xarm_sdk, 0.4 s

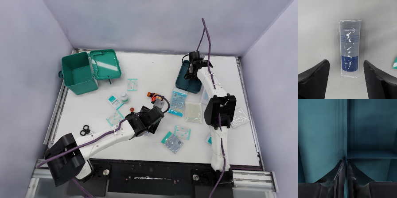R 570 -228 23, 45 -15 -88, -31 -95 1, 2. L 249 24 75, 47 -19 -86, -42 -91 -3, 56. Camera 49 10 866, 39 2 -92, 5 -100 0
right.set_servo_cartesian([569.7, -227.7, 23.1, 179.6, -28.5, -17.8])
right.set_gripper_position(16)
left.set_servo_cartesian([249.2, 24.2, 75.3, -178.1, -30.1, -25.7])
left.set_gripper_position(513)

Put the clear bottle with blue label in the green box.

right.set_gripper_position(0)
left.set_servo_cartesian([251.5, 15.6, 76.0, -179.4, -31.1, -25.6])
left.set_gripper_position(514)
